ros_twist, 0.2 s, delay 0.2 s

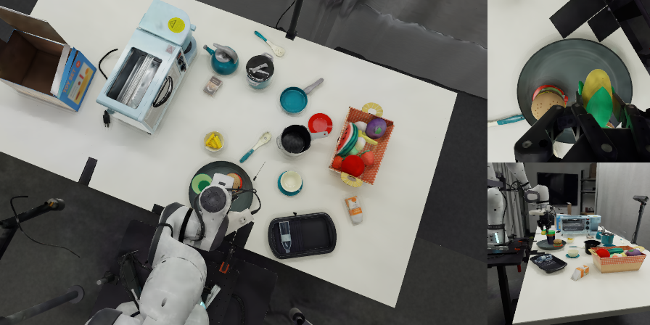R 351 -17 138, 0 2 -100, -77 64 1, 42. Camera 315 -120 1395, 16 6 -98, 34 -94 0

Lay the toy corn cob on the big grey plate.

twist: {linear: {x: 0.001, y: -0.003, z: -0.108}, angular: {x: -0.01, y: 0.02, z: 0.02}}
gripper: {position: 0.002}
